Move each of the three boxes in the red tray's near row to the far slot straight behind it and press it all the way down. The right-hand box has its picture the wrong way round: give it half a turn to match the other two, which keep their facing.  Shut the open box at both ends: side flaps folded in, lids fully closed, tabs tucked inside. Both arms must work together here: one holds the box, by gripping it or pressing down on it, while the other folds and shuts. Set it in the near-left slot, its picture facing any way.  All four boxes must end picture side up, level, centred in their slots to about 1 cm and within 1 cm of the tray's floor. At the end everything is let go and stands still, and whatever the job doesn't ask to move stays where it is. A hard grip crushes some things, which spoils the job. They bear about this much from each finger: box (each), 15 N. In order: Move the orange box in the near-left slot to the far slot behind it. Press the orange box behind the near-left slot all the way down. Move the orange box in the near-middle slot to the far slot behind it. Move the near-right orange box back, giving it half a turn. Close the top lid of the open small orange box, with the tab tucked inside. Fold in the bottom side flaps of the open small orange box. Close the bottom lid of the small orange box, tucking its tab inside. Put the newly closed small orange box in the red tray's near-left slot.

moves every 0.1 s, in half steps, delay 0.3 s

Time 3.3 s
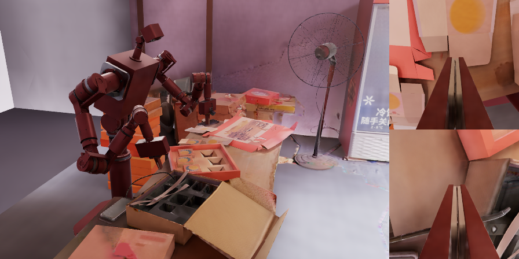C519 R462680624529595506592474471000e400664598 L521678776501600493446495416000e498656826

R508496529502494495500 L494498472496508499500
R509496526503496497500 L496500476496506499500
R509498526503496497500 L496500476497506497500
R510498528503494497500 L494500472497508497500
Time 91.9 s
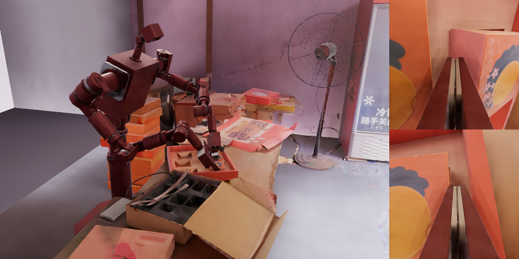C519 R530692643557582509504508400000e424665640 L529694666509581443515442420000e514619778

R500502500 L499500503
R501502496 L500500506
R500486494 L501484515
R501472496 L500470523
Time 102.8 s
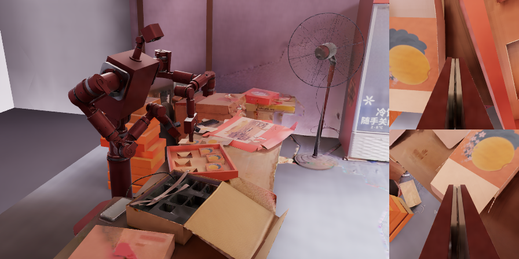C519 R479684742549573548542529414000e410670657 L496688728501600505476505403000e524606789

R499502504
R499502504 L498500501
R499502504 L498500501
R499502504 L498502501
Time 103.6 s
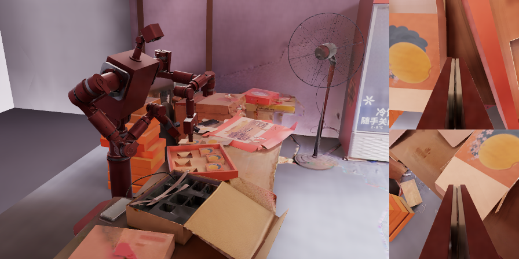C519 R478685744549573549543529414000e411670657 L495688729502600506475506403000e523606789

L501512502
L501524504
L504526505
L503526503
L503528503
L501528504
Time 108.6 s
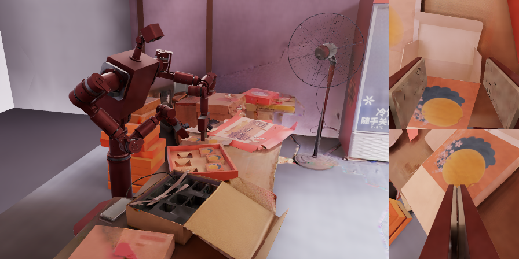C519 R491688747548573548542529414000e417667660 L515691744500600501474501403044e527613813

R507500502
R507500502
R505500502e494500506
R504500501e492502507
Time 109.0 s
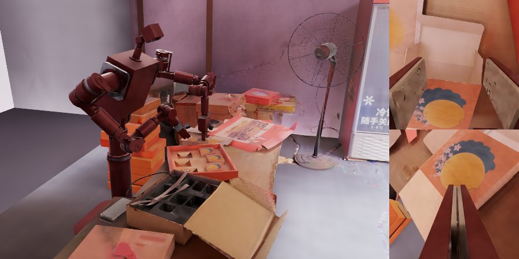C519 R493689748548573548542529414000e417666661 L516691745500600501475501403044e527613814

R504502501
R507502502
R505502502
R504500501 Le496510501
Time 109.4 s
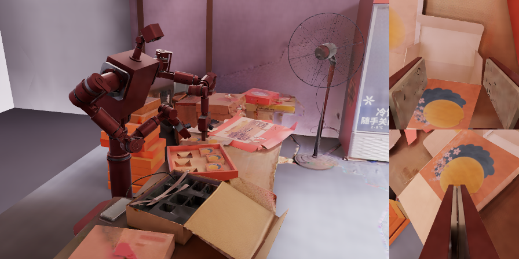C519 R494689748548573549543529414000e417666662 L516691745500600501475501403044e527613814

R504500501 Le496512501
R507500502
R505500502
R504500501
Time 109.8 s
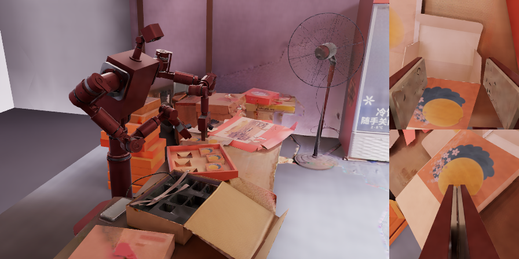C519 R494689748548573549542529414000e418666662 L515691745500600500475500403044e527613815

R504502501
hold
hold
hold
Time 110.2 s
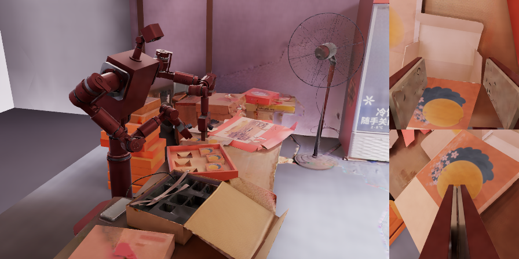C519 R495689748548573548542529414000e418665662 L515691745500600500475500403044e527614815

hold
R501498508503508497500 L503504503500508500500
R501494515506514494500 L505508509500514500500
R498496518506516494500 L506510511500514500500
R500496517506516494500 L506510511500514500500
R498498511503510497500 L503518508500510500500
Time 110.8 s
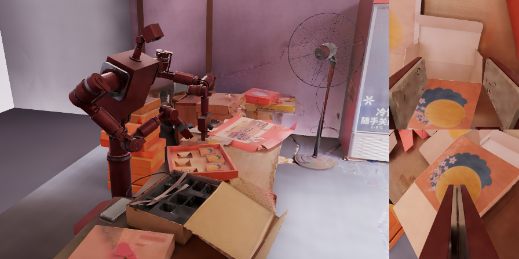C519 R496689749552571548540529413000e417665664 L516691745500600500471500404044e527614815

R498500505 L499526504
R499500504 L499528503
R501502502502502499500e508500493 L498520501
Re509500490 L496520501e492522503
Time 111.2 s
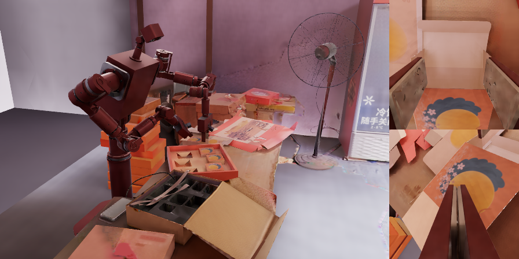C519 R496688752558568545533531411000e413666667 L517694747500600500463500407044e526615817

L494524502
L492522503
L489512504
L482504504
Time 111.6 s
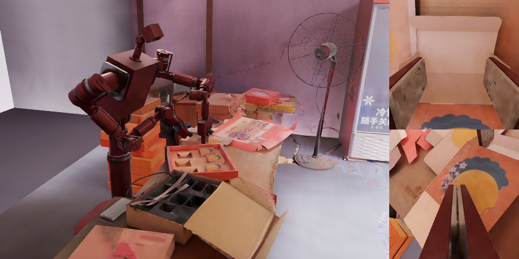C519 R496688753559567545532532411000e413666666 L516699747500600500463500407044e525619817

L479502501
L479502501
L481500500
L485500499
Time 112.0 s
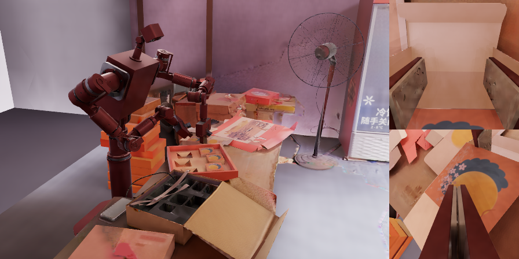C519 R496688753559567545532532411000e413666666 L513701748500600500462500407044e524621818

L501500497
L515502495e496510499
L523502492e497510497
L522502490
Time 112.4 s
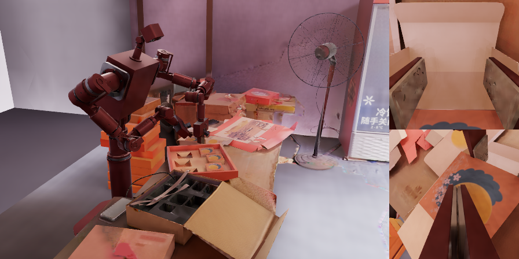C519 R496688753559567545532532411000e413666666 L510701748500600500463500407044e524622817

L526500489
L526500489
L521500493
L510500499
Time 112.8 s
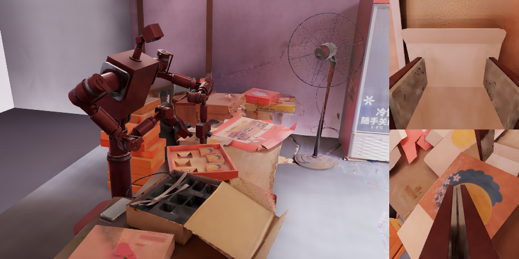C519 R496688753559567545532532411000e413666666 L515702746500600501462501407044e523623816

L504500505
L504500511
L508502516
L508502516
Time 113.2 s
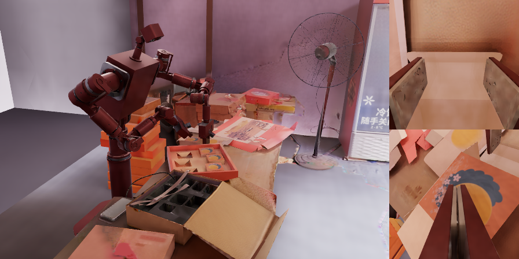C519 R496688753559567545532532411000e413666666 L518702745500600501463501407044e524622816

L505500515
L505500513
L505500513
L504500511
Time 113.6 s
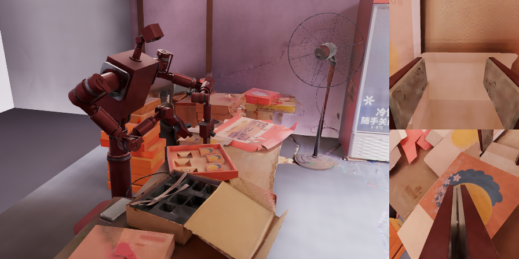C519 R496688753559567545532532411000e413666666 L520702748500600501463501407044e524622819

L503500509
L503500508
L503500508
L503500508
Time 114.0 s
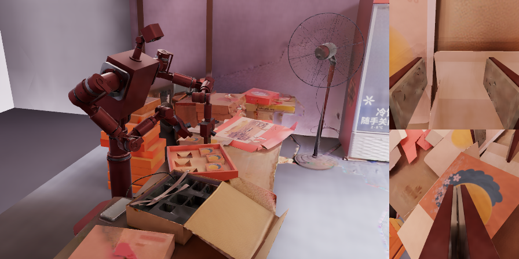C519 R496688753559567545532532411000e413666666 L520702751500600501463501407044e524622821

L502500506
L501500504
L499500503
L496500501
